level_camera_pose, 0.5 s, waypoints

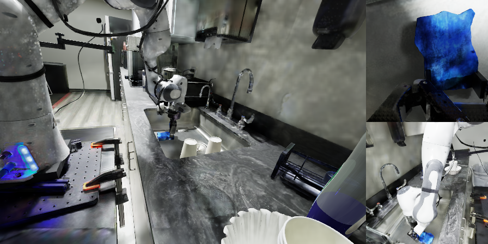R -27 422 789, -7 100 -2, -14 1 99, 55. Camera 299, 4 39 92, 99 -11 0
R493605447493600498486501599055

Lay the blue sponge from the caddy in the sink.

R494608447495600499483500599015
